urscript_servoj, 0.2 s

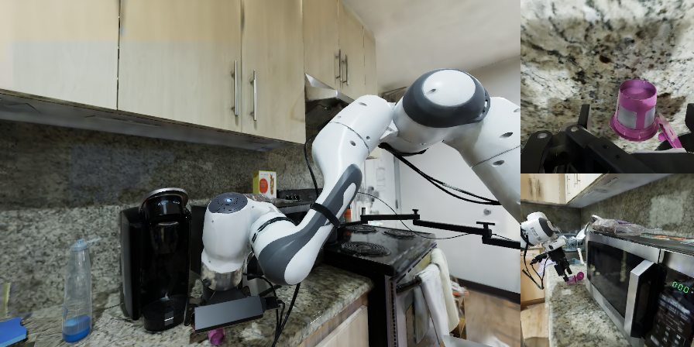R joints -14 27 31 -114 -57 139 99, 645 116 36, 32 -28 -91, 67 75 0, 87. Camera 304 517 375, 48 -88 5, -88 -48 -2
servoj([-0.2495, 0.4643, 0.5430, -1.9825, -1.0019, 2.4177, 1.7328])
rq_move(2)

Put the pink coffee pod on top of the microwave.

servoj([-0.2405, 0.4949, 0.5269, -1.9624, -1.0245, 2.4269, 1.7451])
rq_move(0)
